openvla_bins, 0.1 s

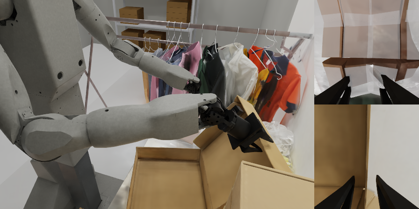R 317 117 611, 83 49 28, 56 -68 -48, 40. L 226 65 1248, 11 81 57, -86 -21 47, 44. Base. Camera 830, 0 -83 -56

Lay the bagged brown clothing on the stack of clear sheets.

128 128 128 128 128 128 113 129 130 132 128 127 128 117 128 128 128
